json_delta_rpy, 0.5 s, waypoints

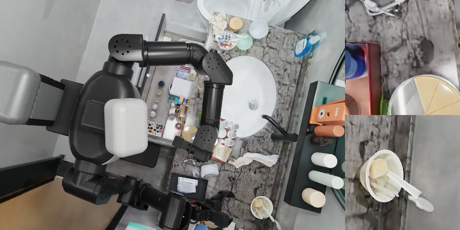R 596 -244 556, 82 9 -56, 13 -99 2, 92. L 409 -41 464, 18 -2 -98, 14 99 1, 36. Camera 234 12 1630, -2 7 -100, 97 26 0

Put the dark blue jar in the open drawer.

{"left": {"position": {"x": -7.8, "y": 7.6, "z": 73.2}, "rotation": {"roll": 0.0, "pitch": 0.8, "yaw": 1.5}, "grip": 0.27}}
